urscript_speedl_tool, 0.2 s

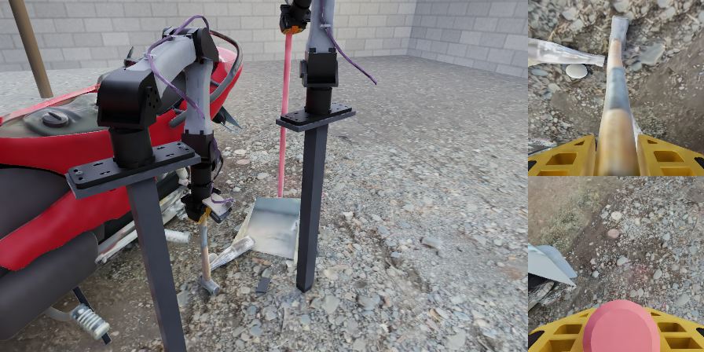R 89 74 1237, -24 67 71, 95 1 31, 23. L -189 560 785, -9 99 7, -55 1 -84, 22. Camera 853, 0 47 88, 100 0 0

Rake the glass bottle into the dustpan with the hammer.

speedl(in_tool([0.000, 0.000, 0.000, 0.00, 0.00, 0.00]), a=5) # right
rq_move(255) # right
speedl(in_tool([0.002, 0.006, -0.002, -0.03, 0.00, 0.00]), a=5) # left
rq_move(255) # left
